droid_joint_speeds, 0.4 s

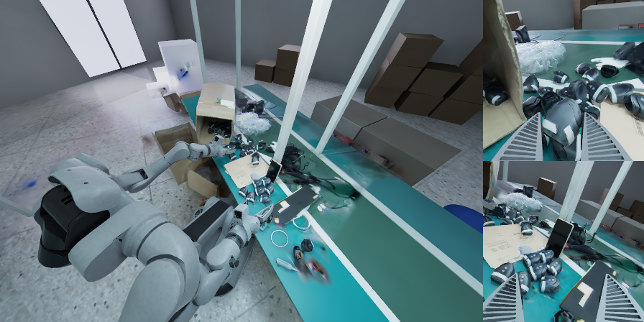R joints -156 5 4 -166 -21 -23 16, 356 -255 186, 92 1 -40, 14 -94 31, 119. L joints 69 24 23 -112 -40 55 27, 691 122 110, 85 -13 -52, -21 -97 -10, 59. Camera -2 -358 871, 59 33 -73, 50 -87 1

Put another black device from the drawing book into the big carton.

[0.00, 0.00, 0.00, 0.00, 0.00, 0.00, 0.00, 0.01, 0.06, -0.02, -0.08, -0.04, -0.01, 0.03, 0.10, 0.54]
